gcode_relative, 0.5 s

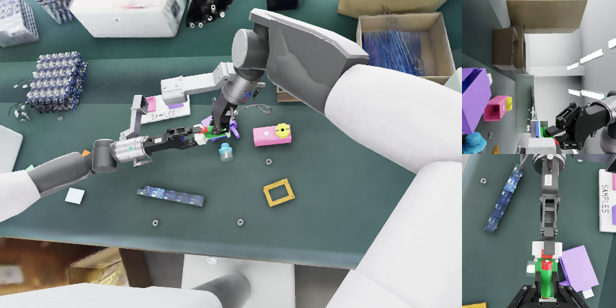R 429 -35 153, -12 48 -87, 98 21 -2, 14. L 420 13 130, 20 -98 1, 0 1 100, 40. Camera 152 -204 737, 33 19 -92, 6 -98 -18

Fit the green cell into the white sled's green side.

T1 G91 G1 X0.4 Y-0.3 Z-2.1 A-7.0 B-1.3 C0.4 S0.0
T2 G91 G1 X0.0 Y0.0 Z0.0 A0.0 B0.0 C0.0 S27.7
